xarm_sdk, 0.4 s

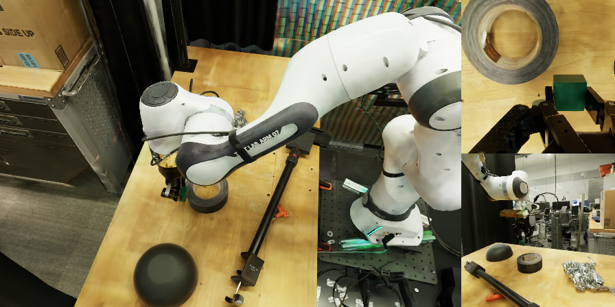R 581 168 119, 1 4 -100, -1 100 4, 34. Camera 352 514 852, 14 -56 -82, -97 -24 0
arm.set_servo_cartesian([581.1, 167.8, 118.6, 177.6, 0.7, -179.2])
arm.set_gripper_position(353)

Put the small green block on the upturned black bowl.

arm.set_servo_cartesian([572.2, 293.9, 120.8, 180.0, 0.3, -180.5])
arm.set_gripper_position(0)
